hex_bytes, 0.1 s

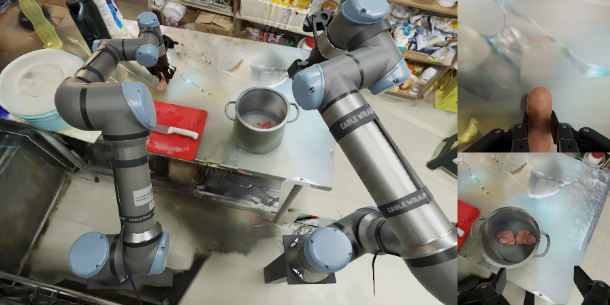R 239 622 577, -7 95 30, 97 0 23, 88. L -283 976 881, 0 100 0, 97 0 -24, 30. Camera 1022, 1 89 46, 100 -1 0

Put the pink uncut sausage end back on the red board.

80080080080080080000D7BA80E7FF800800800C4B
